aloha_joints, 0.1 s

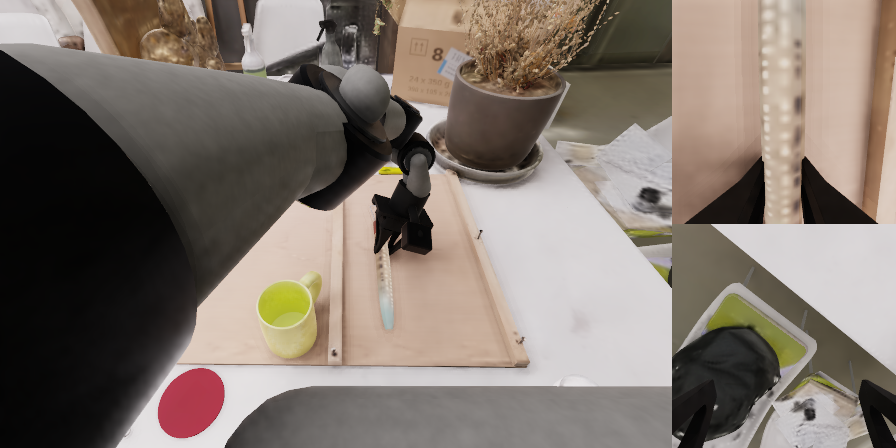R joints -94 61 -88 -26 28 -85 -99, 378 -519 309, 0 0 -100, 77 64 0, 89. L joints -75 -21 -114 -20 13 -56 -78, 464 -20 21, -24 34 -91, 2 94 34, 21. Torso joints 511. Base. Camera 65 60 503, 69 1 -72, 1 -100 -1
[-1.314, -0.366, -1.990, -0.352, 0.233, -0.982, -1.356, 0.23, -1.642, 1.071, -1.531, -0.456, 0.481, -1.483, -1.732, 0.99, 0.511, 0.000, 0.000, 0.000]

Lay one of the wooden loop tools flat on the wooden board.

[-1.317, -0.366, -1.992, -0.355, 0.235, -0.980, -1.355, 0.38, -1.642, 1.071, -1.531, -0.456, 0.481, -1.483, -1.732, 0.99, 0.511, 0.000, 0.000, 0.001]
